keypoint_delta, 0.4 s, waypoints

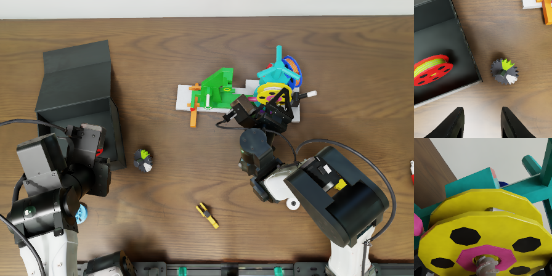R 154 780 372, 36 9 93, 37 -93 -5, 84. L -237 705 194, 9 82 56, 99 0 -17, 28. Camera 915, -2 94 33, 100 2 0

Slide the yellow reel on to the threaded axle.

R499498499511464499480540505 L500500499504501500496500502
